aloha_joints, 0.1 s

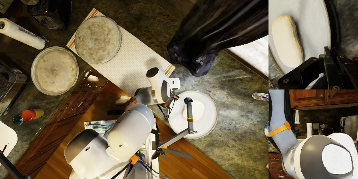R joints -31 9 -9 -137 -60 133 44, 290 -410 34, -39 -53 -75, 45 60 -66, 5. Camera 331 -191 900, 0 7 -100, 6 -100 -7
[-0.545, 0.166, -0.163, -2.396, -1.042, 2.318, 0.773, 0.06]

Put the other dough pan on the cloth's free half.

[-0.542, 0.140, -0.158, -2.410, -1.037, 2.298, 0.763, 0.00]
